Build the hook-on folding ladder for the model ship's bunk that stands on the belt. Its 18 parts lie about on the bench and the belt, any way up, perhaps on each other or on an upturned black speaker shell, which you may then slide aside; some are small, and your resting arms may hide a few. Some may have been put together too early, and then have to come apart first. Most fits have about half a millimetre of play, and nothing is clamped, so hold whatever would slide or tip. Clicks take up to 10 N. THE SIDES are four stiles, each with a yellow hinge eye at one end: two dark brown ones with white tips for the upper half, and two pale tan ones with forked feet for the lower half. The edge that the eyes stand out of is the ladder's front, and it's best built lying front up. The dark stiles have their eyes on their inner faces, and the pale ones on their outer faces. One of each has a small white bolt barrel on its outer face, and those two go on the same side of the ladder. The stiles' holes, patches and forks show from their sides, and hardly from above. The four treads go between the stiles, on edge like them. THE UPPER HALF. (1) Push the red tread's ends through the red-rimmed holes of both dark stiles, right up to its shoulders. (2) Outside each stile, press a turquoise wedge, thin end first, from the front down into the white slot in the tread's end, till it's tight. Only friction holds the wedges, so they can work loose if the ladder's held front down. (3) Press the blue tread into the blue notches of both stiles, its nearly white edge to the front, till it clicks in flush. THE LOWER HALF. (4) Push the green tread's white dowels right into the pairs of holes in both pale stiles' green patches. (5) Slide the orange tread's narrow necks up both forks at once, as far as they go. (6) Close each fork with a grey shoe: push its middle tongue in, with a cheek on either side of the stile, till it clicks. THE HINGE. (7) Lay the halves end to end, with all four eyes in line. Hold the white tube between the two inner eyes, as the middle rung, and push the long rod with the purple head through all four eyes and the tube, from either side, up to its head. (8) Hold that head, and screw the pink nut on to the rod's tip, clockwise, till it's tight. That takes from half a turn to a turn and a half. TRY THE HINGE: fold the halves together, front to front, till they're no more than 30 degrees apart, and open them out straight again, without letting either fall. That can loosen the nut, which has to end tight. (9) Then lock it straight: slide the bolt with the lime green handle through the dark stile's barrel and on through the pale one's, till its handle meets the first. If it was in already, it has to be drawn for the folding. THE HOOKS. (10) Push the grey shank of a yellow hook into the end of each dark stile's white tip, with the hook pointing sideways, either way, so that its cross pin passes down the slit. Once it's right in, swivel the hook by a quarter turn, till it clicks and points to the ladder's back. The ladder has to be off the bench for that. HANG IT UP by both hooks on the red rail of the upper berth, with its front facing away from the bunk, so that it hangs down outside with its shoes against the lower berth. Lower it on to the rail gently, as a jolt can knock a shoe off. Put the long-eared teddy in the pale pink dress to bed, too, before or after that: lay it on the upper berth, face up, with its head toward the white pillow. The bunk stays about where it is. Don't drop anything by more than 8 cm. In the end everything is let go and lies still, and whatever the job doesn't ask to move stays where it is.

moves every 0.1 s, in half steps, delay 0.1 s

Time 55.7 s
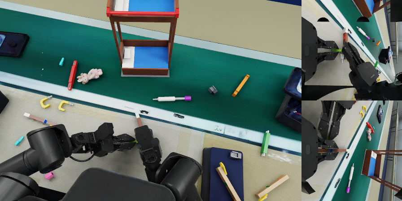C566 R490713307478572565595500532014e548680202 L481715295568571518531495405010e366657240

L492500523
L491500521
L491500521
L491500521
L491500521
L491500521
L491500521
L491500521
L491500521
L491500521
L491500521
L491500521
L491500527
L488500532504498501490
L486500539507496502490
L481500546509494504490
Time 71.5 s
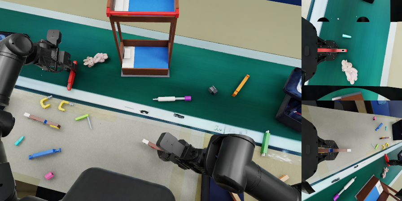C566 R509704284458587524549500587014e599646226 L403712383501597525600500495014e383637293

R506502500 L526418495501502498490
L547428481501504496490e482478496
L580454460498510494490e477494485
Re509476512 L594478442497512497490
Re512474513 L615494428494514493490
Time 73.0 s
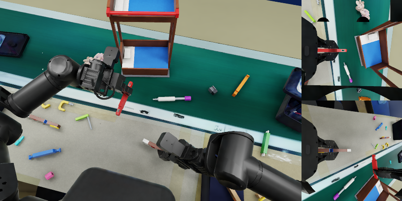C566 R510704284458588524548499587014e602639228 L479696341525595517592482467014e390647292

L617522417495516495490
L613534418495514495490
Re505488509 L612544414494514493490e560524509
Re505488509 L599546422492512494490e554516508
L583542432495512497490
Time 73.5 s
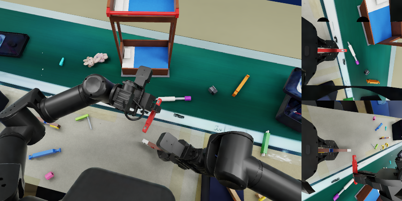C566 R510704284458588524549499587014e603638229 L509703323534593512586475456014e404653294

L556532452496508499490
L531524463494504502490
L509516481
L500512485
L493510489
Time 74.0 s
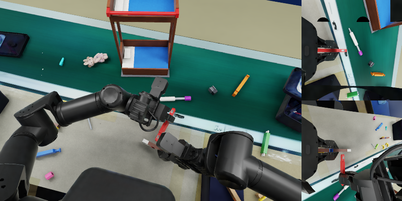C566 R510704284458588524548499587014e603637229 L518706318536593511584473453014e411656294

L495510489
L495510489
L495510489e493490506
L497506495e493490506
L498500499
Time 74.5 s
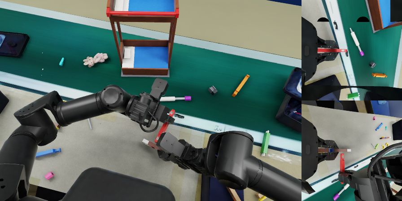C566 R510704284458588524549499587014e603637229 L518707317535593510584473453014e411655295

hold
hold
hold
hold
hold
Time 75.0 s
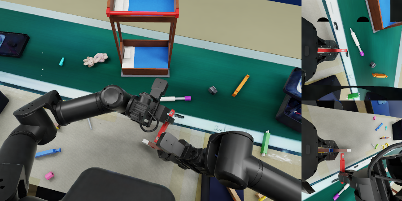C566 R510704284458588524549499587014e603637229 L518707316534593509584473453014e411655295

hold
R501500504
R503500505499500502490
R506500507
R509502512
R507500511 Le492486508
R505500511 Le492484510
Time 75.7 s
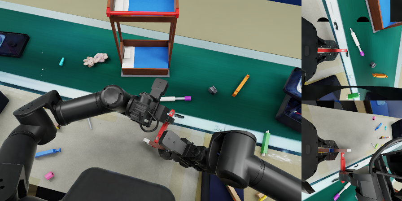C566 R511704286457587523549501587014e604636228 L518707316535593509584473454014e410654295

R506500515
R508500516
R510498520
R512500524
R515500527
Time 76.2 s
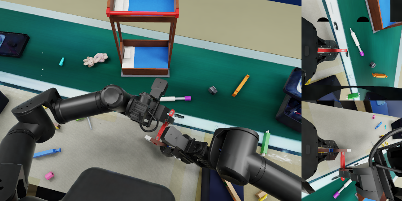C566 R513704289457587522548501588014e604635229 L518707316534593509584474453014e410653296

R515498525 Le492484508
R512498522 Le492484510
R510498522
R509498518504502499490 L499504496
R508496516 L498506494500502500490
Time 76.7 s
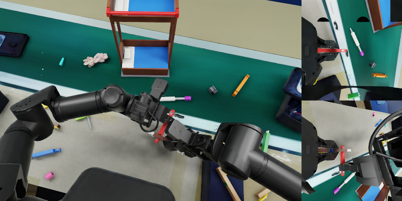C566 R515704294457587523549501587014e604634230 L518707316535593510584473453014e410651297

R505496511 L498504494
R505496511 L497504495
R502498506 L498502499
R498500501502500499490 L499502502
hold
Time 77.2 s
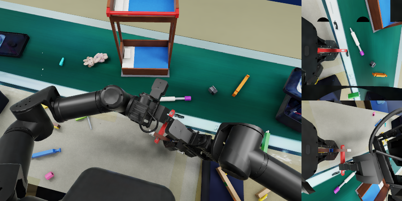C566 R515704294457587523549501587014e604634229 L518707316535593509584473453014e409651297

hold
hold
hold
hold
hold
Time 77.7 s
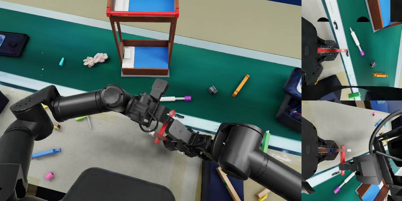C566 R515704294457587523549501587014e604634229 L518707316535593509584473452014e409651298

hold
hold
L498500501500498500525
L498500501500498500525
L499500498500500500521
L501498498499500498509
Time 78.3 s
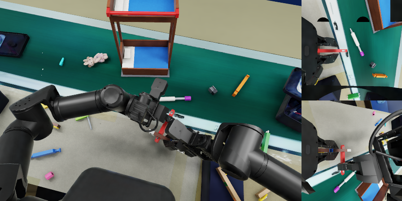C566 R515704294457587524549500587014e604634229 L517707316535593509584473453036e409651298

hold
hold
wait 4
L496484499
L489468497
L465450499505504497500
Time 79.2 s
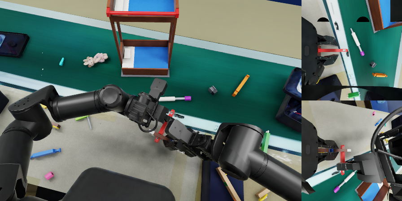C566 R515704294457587524549500587014e604634229 L516704315535593508584473453037e404649296

L442440501511510495500
L406462506520520489500
L384484508524530483500
L363504507526530487500
L366502502526532489500
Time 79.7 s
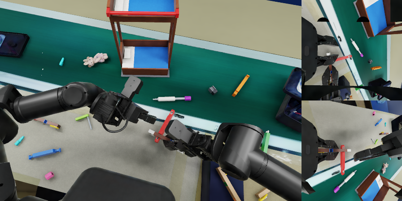C566 R515704294457587524549500587014e604634229 L492697318548586517570474433037e380638287

L362504502523530494500
L364502503522530496500
L364504503522530498500
L364506501521528501500
L365510497518528504500
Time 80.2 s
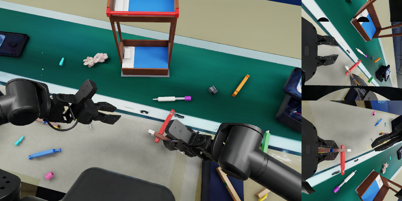C566 R515704294457587524549500587014e604634229 L461696320558579520548487413037e356617267

L363512499516528506500
L360512504517526508500e496412460
L359512506515526509500e504428476
L356514505512528513500
L356512509510526516500
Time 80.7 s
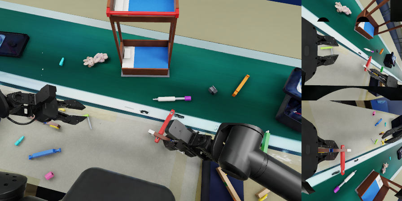C566 R515704294457587524549500587014e604634229 L424697321559580516518506402037e352595254

L356510511508526516500
L356508511507526519500
L357508513504526524500
L359508513502528524500
L361504516497530528500
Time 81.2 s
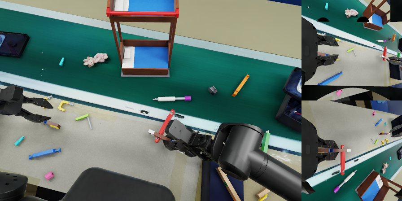C566 R515704294457587524549500587014e604634229 L388699322546589504488511401037e352596255

L360504517491530536500
L389512519493524529500
L416522518495518522500
L457518509497508511500
L490504509
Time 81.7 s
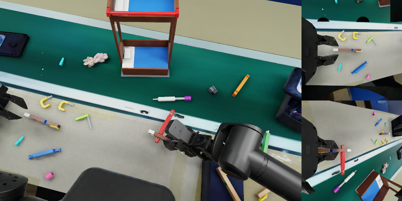C566 R515704294457587524549500587014e604634229 L363703323524597490467499406037e352605260

L501498504
hold
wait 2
L501508502
L501516502
L500532500
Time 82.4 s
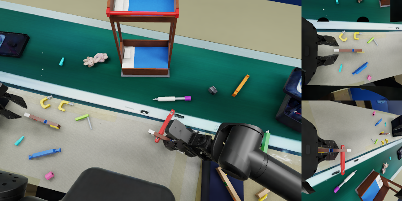C566 R515704294457587524549500587014e604634229 L362703324524597491467499406037e353608261

L499546498
L501552496
L499552498
L499538498
L499524498
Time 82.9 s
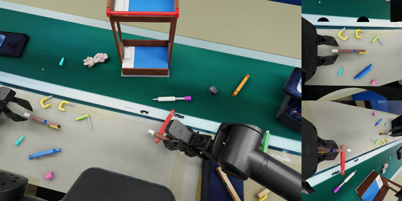C566 R515704294457587524549500587014e604634229 L363714324524597491467499406037e354614263

L498510499500500500462
L499506498500500500462
L498502499500500500472
L498502499500500500487
L498502499500500500487
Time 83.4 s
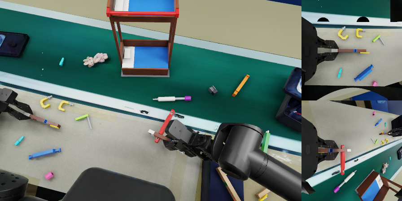C566 R515704294457587524549500587014e604634229 L363716325524597491467500406014e354615264

L499502498500500500487
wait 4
L499482498
L499460498
L526440504
L556432510499504498490
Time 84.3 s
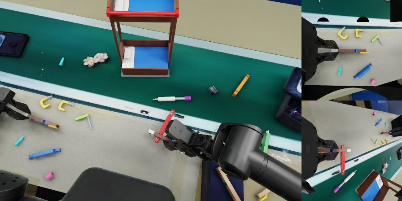C566 R515704294457587524549500587014e604634229 L364710324524597490468498405014e353612263

L601442515498506494490
L627454518498506494490
L641460516498508494490
L643462518500508494490
L643468518500508494490
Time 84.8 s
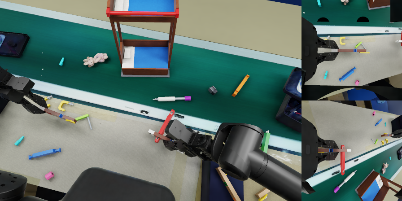C566 R515704294457587524549500587014e604634229 L390701326526596487465497406014e353609262

L641470516498506492490
L643478518498506492490
L641482518500506494490
L643486518500506492490
L641486518498506492490e566604553
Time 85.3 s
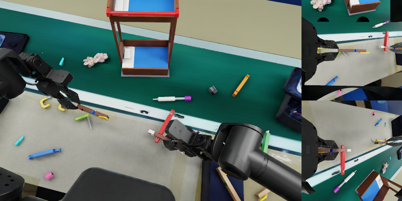C566 R515704294457587524549500587014e604634229 L425698330530594483460496408014e360624272

L641488516498506492490e579598556
L644490513497504490490
L639490517498506492490
L638492515498506492490
L637498515498504494490
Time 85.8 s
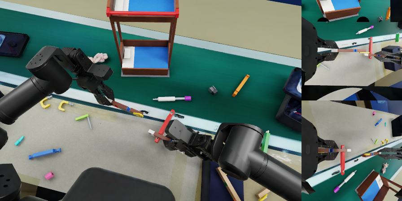C566 R515704294457587524549500587014e604634229 L465697333534591479455496411014e383645287

L634504514497504495490
L632514515497504495490e600502550
L628522516497504495490e603496543
L624530517497504497490
L626536516497504497490
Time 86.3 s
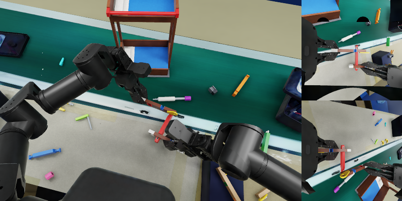C566 R515704294457587524549500587014e604634229 L499702337538589475452496412014e409649298

L620538514497504497490
L613538511497504495490
L567526497
L523512484
L500502484
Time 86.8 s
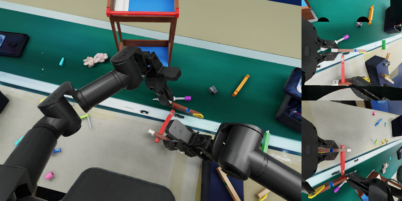C566 R515704294457587524549500587014e604634229 L521710337540587472449495414014e431649300

L493498481
L492498492
Le491494505
L501496502e495490505
L499494504
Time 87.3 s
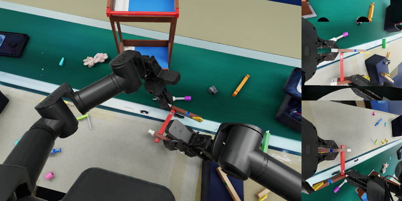C566 R515704294457587524549500587014e604634229 L520711333540587472449495414014e428650299

L501494504
L499494504
L499494504
L499496502
hold
hold
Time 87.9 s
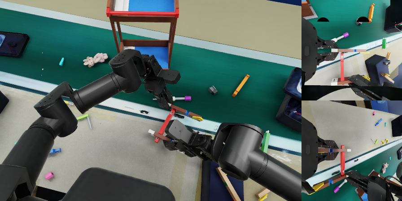C566 R515704294457587524549500587014e604634229 L520710334540587472449495414014e428650300

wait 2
L498500499
L495498497498498501490
L495498495499496502490
L495500495
L496502493
L494504493
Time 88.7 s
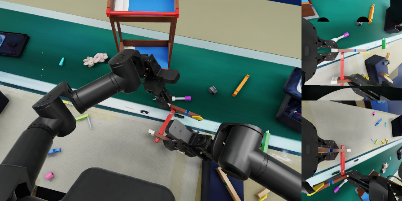C566 R515704294457587524549500587014e604634229 L519709333540587472451495413014e427650300

L496502493
L497502495
L493502489
L492502486
L491502482
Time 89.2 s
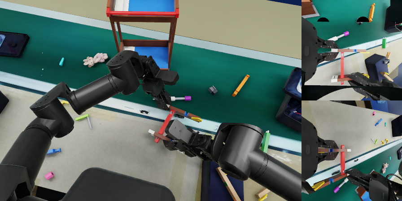C566 R515704294457587524549500587014e604634229 L518709331539588472451495413014e424651299

L488502478
L488502476
L488502476
L490502480
L492502484
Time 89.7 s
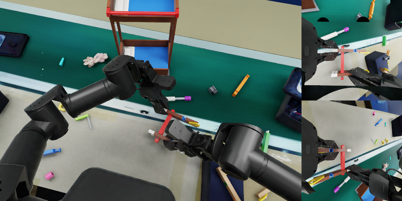C566 R515704294457587524549500587014e604634229 L515709326539588472451494413014e420652298

R503498505 L496502486
R507498511502502499490 L497504490
R507498511 L498504494
R506500509 L499504496e499494504
R503500503 L499504498e499494504
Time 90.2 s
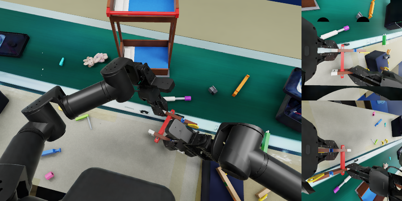C566 R515704294457587523549501587014e604634229 L515709325540587473451495413014e418653297

R498500499500500500490 L498502501
hold
hold
hold
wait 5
R501500502500500500525
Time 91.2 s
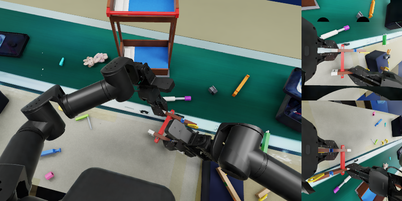C566 R515704294457587524549500587014e604634230 L514709325539588472451494413014e418652298

R501500502500500500525
R500500500500500500521
R499502498500500500508
hold
hold
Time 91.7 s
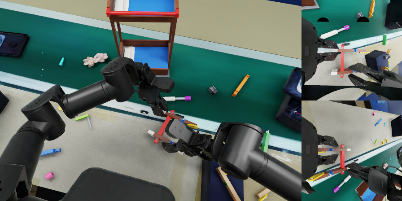C566 R515704294457587524549500587037e604633229 L514709325539588472451494413014e418652298

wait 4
R509484495
R516470492
R530440502
R538418511
R541400551 L496494499502508501490
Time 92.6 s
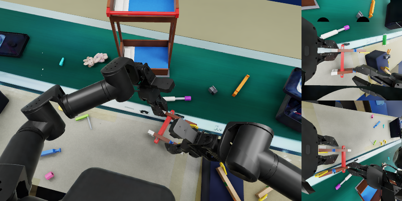C566 R520694293457587523549501587037e606628229 L514709325539588472451494413014e417652298

R538398579 L489488499507516502490
R551418575507488494500 L476480496513534503490
R569442556509478487500 L465474493518548506490
R595486522513466480500 L460478496518556506490
R571506502510472485500 L475492500511532503490
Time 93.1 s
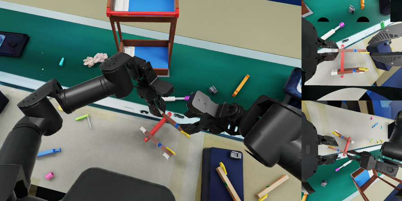C566 R535677308460589522533491594037e609618228 L509703322528591471424502435014e417647301

R587530477507466480500 L471498501510532506490
R610532479510448475500 L463500493512552505490
R640544473509444471500 L462500496514560507490e512460522
R640544475509442473500 L460504496512558507490e518460520
R640544475507442473500 L458506497512560507490
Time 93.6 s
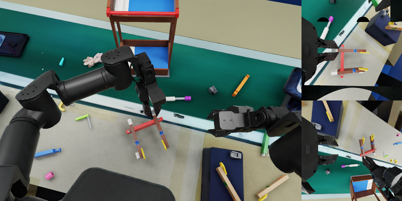C566 R562685303471595515483479596037e613612213 L501703321511595472403504475014e420641305

R641542477505442474500 L457518495506560509490
R641540477504442474500 L459524494504560507490
R639540480502440477505 L468536498502544506490e537478509
R634538483500438477505 L475544500502530506490e535480507
R635536485501438479500 L480542503502516506490
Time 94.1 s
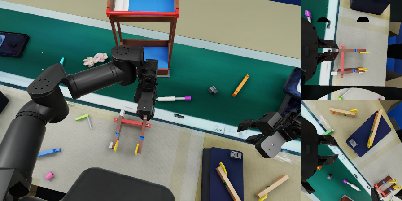C566 R596696296488599507428487568041e612614216 L493710319495597474402501521014e427636307

R632532490499438482500 L492536502
R608536492498452484500e472532590 L496524501
R580538497499462488500e479506570 L495514497e503486505
R532524504499482498500 L496510499e502482506
R518502504499492498500e498482517 L491508506
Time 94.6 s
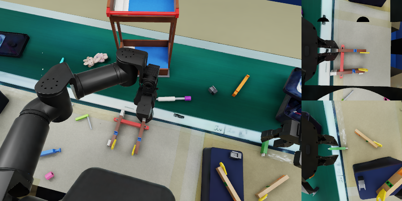C566 R620705294498600502406497535042e608618231 L492715319494596474403500523014e430635307

R505494505 L496506501
R505496503 L498504499
R503498503
R501498504
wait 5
R500506500 L498500501500500500514
R500512500 L498500501500500500513
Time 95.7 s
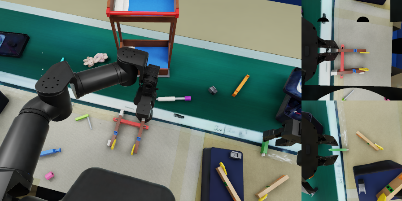C566 R620705294498600503406497534042e608617233 L492716319494596474403499523014e431634307

R501528498501500498500 L500500500500500500511
R500540500
R504546493501500498500 L501482502
R503544495e504500491 L501464504e492470510
R502532493e503494495 L485444504508500492500e440454516
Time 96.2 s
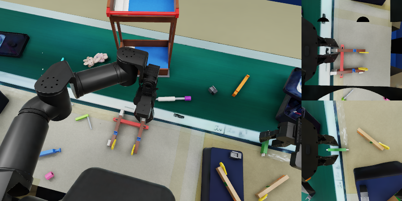C566 R620714295498600505406497535042e608618232 L492713319494596473403500522025e425632307

R509520494 L464434503517502485500
R506508498501500498460 L428456492528506472500
R502504499502500499460 L446480485522506475500
R499502496500500500469 L422488473527506468500
R501500498500500500487 L401490468539508459500
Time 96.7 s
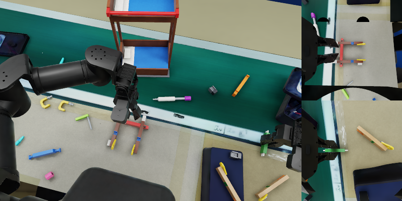C566 R621716295500600505406498535014e608618231 L478704318516599495405516527025e394624300

R499500498500500500487 L364492464539504461500
R499500498500500500487 L376492454536506466500
Re501488502 L369494458534504472500
R500480500e504480501 L369496458530504480500
R500460500 L367500459526502487500
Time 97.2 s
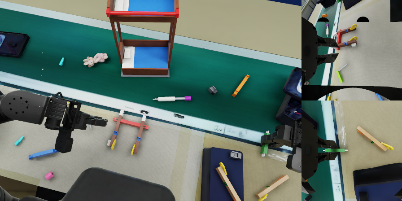C566 R621715294500600505406498535014e609616230 L443703312544586528414532539025e356612262

R490438523507502502490 L367500461523502494500
R477426545516504506490 L366502461521500501500e499398366
R457430578527506509490 L366502463518500504500e517396394
R443442598534510512490 L363506458515502509500
R417460584534510512490 L362506464515500509510
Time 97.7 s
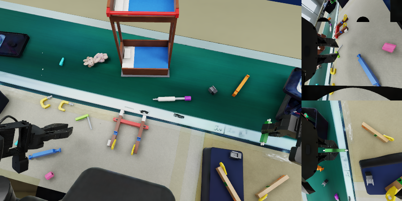C566 R612699309494597523409486538014e610613226 L409702304546577543416523549025e352592227

R402476561530512511490 L360506465513498511510
R381494534522512513490 L359506467514498513511e526460456
R368502518516512512490 L361506469515500510506e519468472
R360508504507510511490 L358510463515502510500
R358508496501510510490 L354512464517500510500
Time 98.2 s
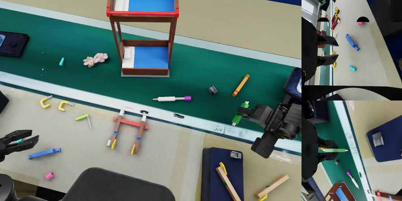C566 R584695321490590543416469545014e612614219 L375703296541574553416508554038e356584214

R357508490494512508490 L379522474514500507500
R353508485489512505490 L406532481512500505500e485538506
R351508477480510503490 L452522492507500502500e487522514
R353508469474508503490 L481510493
R363516458473508501490
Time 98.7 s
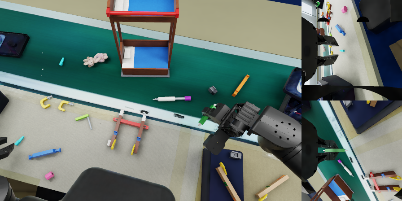C566 R550696318493594533423474559014e608621228 L356707292539571559416500554038e356589211

R374526445470508498490e456556576
R385542425468506496490e450560569
R391552415468504496490
R410560418469504494490
R423560427474504495490
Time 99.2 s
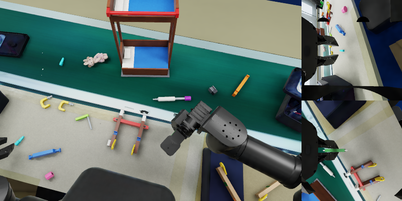C566 R523706301499600507428494569014e598633244 L356707292539571559416500554038e356589211

R457552456485500498490
R485544481
R503524495e498492509
R500510494e501488510
hold
